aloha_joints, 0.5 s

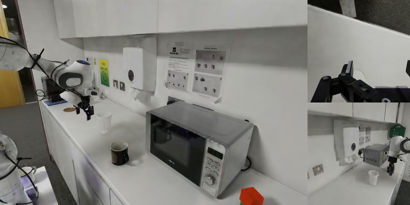R joints 15 -24 1 -142 17 120 -11, 392 169 165, -3 24 -97, -33 91 24, 87. Camera 107 -793 577, 63 71 -32, 75 -66 2
[0.266, -0.419, 0.018, -2.486, 0.298, 2.096, -0.193, 1.00]

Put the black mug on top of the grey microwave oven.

[0.272, -0.393, -0.424, -2.470, 0.366, 2.096, -1.113, 1.00]
